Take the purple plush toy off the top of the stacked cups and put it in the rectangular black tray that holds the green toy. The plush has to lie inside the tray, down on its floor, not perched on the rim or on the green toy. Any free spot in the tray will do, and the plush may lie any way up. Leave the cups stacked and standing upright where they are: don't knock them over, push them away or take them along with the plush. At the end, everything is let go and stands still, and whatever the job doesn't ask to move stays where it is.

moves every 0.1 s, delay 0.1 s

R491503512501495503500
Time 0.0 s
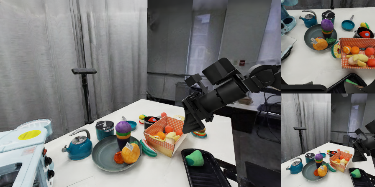C515 R544558351440566544559500581074

R483506523501490505500
R476510530502487506500
R471517534501483506500
R466517532501480507500
R466514529502480508500
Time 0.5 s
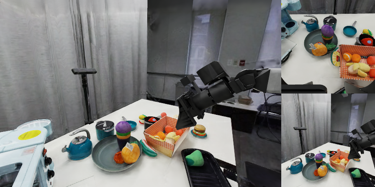C515 R540560360432562540552502585074

R465510530503479509500
R463508530504479510500
R465507530503480510500
R466511530503480510500
R467513529503479509500
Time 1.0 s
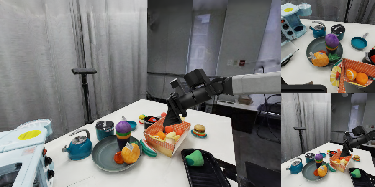C515 R529564372421555528536504593074

R468513528502480509500
R468515527502480509500
R468516527502480509500
R469517524502481508500
R468520524501481508500
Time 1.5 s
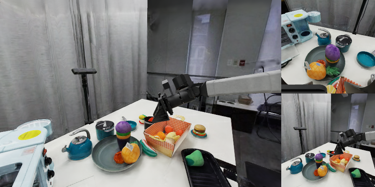C515 R516567387411544511513503599074

R469521521501481508500
R471522519500482508500
R481521512499486505500
R485521506499488504500
R486520503498490503500
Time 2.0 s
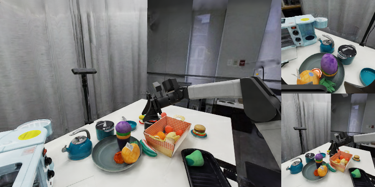C515 R505570396406534495494499600074

R486521502498490503500
R486524501497491501500
R489526500497492500500
R491526499496493500500
R493526497495494499500
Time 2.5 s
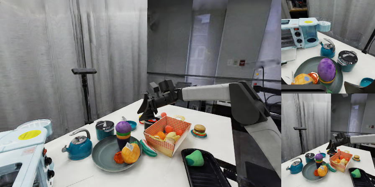C515 R500571399405529488486495599074

R493526497495494499500
R492527498495494498500
R494526497495495498500
R497526494494496497500
R499527491493497496500
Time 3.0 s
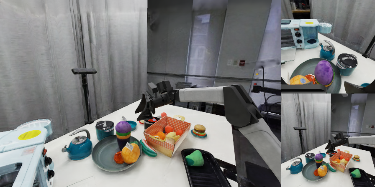C515 R497571401405526485483492598074

R500527492493497496500
R500527492493497496500
R500527492493497496500
R500525493493498496500
R500519494494498496500
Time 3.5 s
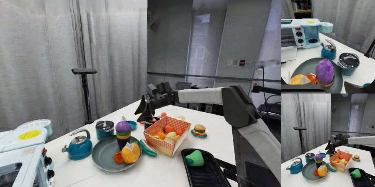C515 R497573400405526483481494598074

R501510495497499497500
R501502498
R500495500
R500493502
R500493502
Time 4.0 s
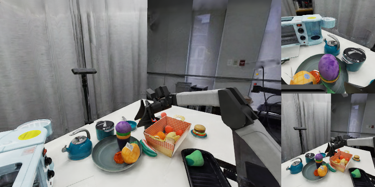C515 R497580398407530480479501598074

R500494502
R500495502
R500496501
R500496501
R500496501
R500496501
R500496501
R500496501
R500497501
R500497501
R500497501
R500497501
R500497501
R490501499
R479504497
R470508494
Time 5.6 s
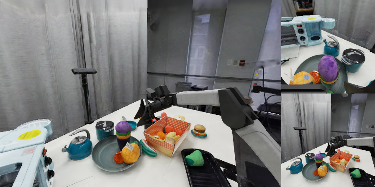C515 R496578399406529480479499598074

R467517494499501500500
R473528497497502499500
R479536501495503497500
R483534505495504497500
R484528507497504498500
